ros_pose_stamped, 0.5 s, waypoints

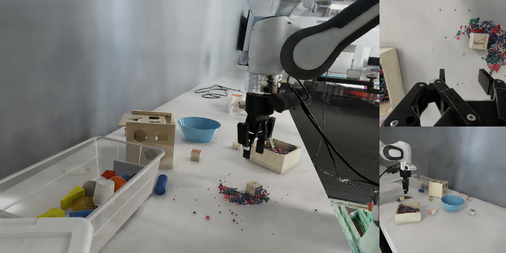R 353 -69 94, -3 -2 -100, 53 85 -3, 56. Camera 365 625 363, 23 -92 -30, -96 -27 9
pose: {position: {x: 0.3526, y: -0.0687, z: 0.0941}, orientation: {x: -0.277, y: -0.961, z: 0.014, w: 0.014}}
gripper: {position: 0.0556}

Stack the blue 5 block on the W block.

pose: {position: {x: 0.3386, y: -0.0152, z: 0.0832}, orientation: {x: -0.338, y: -0.941, z: 0.003, w: 0.001}}
gripper: {position: 0.0602}
